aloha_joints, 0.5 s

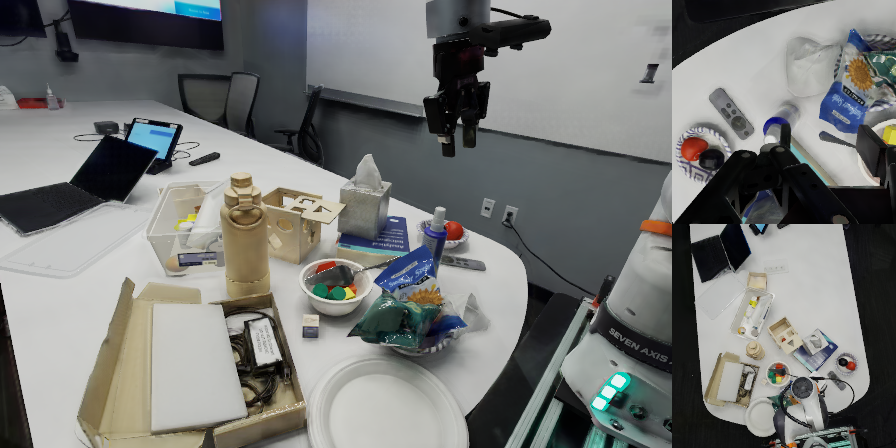R joints -2 -35 9 -144 -4 100 12, 320 11 349, -17 -16 -97, 12 98 -18, 54. Camera 61 568 471, 62 -65 -44, -70 -72 6
[-0.039, -0.610, 0.153, -2.516, -0.062, 1.749, 0.217, 0.62]

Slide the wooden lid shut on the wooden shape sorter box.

[-0.031, -0.398, 0.130, -2.392, -0.069, 1.878, 0.078, 0.00]
